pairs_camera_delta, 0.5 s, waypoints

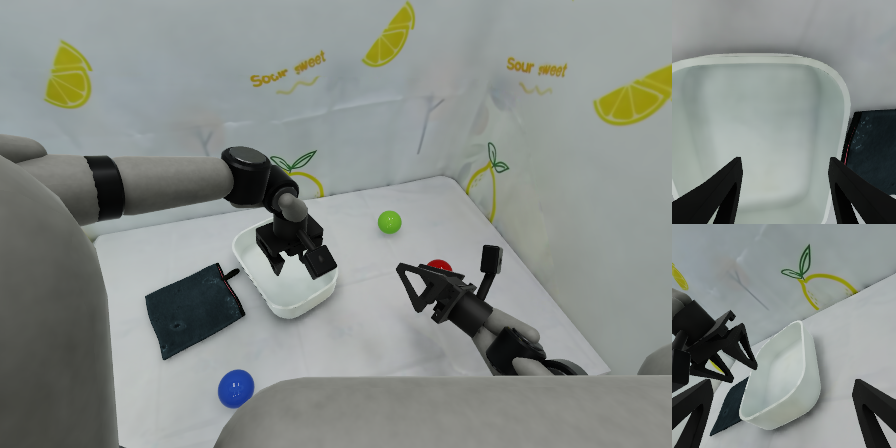R 135 80 572, -66 -53 53, 56 12 82, 89. L -89 76 632, -11 74 67, -79 34 -51, 54. Base. Camera 626, 0 -69 -72

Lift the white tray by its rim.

R: position x=+0 y=+0 z=+0 | L: position x=+58 y=-76 z=+72 rotation rx=+8.0 ry=-2.1 rz=+4.6 grip=-10 | base forward=+0 left=+0 turn_left=-0.1
